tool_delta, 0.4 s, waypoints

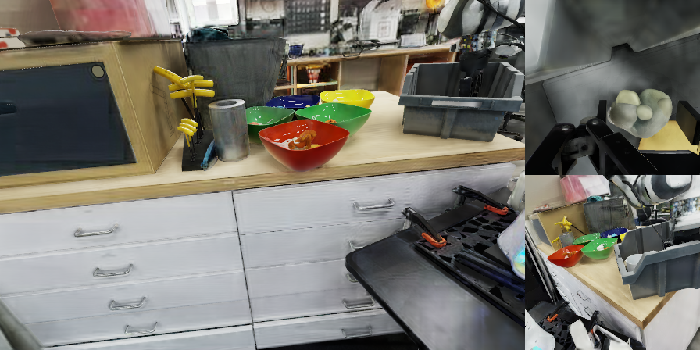R 683 258 871, 12 99 -9, -76 3 -65, 67. Camera 309, -4 48 88, 100 8 0

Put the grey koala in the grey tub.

R499496500500499498499
